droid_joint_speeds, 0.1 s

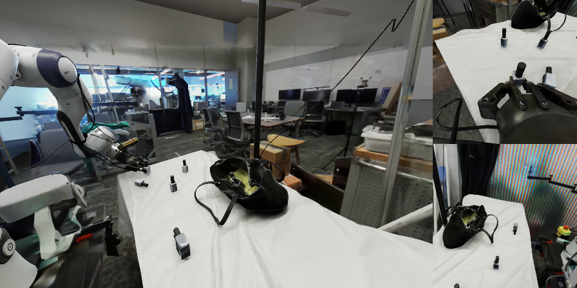R joints 59 42 6 -106 -63 111 -35, 398 432 37, 64 -48 -59, -60 -80 0, 27. Camera 319 -472 435, 51 81 -30, 84 -54 -4

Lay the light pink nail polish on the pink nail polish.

[-0.69, -0.69, 0.24, -0.57, 0.70, 0.95, -0.51, 1.00]
